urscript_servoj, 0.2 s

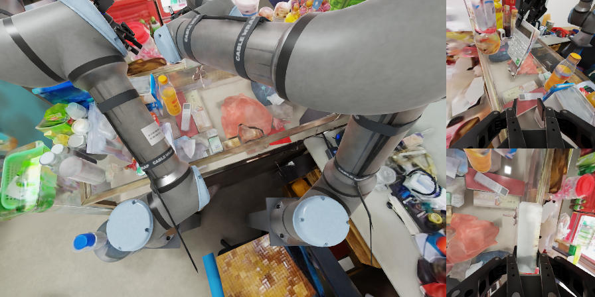R joints -49 -113 -92 -47 75 -78, 663 68 233, 40 2 -92, 82 43 37, 35. L joints -57 -141 -47 -122 61 137, 689 359 190, -20 -71 -67, -98 13 15, 42. Camera 8 11 737, 37 -1 -93, -2 -100 1
servoj([-0.8590, -1.9681, -1.5974, -0.8123, 1.3163, -1.3625]) # right
rq_move(154) # right
servoj([-0.9969, -2.4621, -0.8127, -2.1245, 1.0568, 2.3897]) # left
rq_move(132) # left

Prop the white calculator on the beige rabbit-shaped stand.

servoj([-0.8646, -1.9940, -1.6016, -0.7884, 1.3277, -1.3718]) # right
rq_move(255) # right
rq_move(134) # left
